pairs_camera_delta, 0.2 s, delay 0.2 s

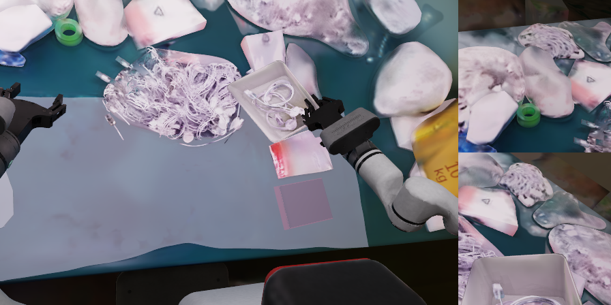R 188 -113 800, -34 -63 69, 84 -54 -8, 13. L -331 -96 609, -4 -60 80, 94 25 23, 64. Camera 858, 29 -25 -92

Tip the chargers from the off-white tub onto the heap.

R: position x=-30 y=-42 z=-25 rotation rx=+0.1 ry=+10.8 rz=-6.4 grip=-13
